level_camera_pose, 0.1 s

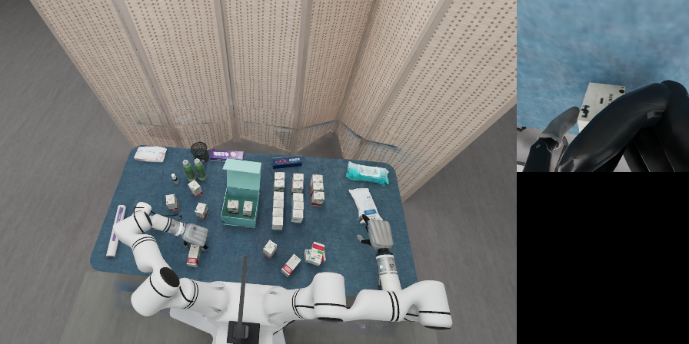R 405 1054 357, -55 73 40, 6 -45 89, 51, tips -22 92 128, -32 139 135, -30 88 80, -45 93 66, -61 88 57. L -289 1282 341, -17 91 -37, 99 15 -7, 48, tips -5 85 133, 11 130 144, 18 90 83, 33 90 74, 51 91 69. Camera 1317, 0 86 51, 100 0 0
R601764339445573540506455589051t500500500i500500500m500500500r500500500l500500500 L428820335483591463599515493048t500500500i500500500m500500500r500500500l500500500

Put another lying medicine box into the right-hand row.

R601764339445573540506455589057 L428820335484592463599515493027t499504497i500495499
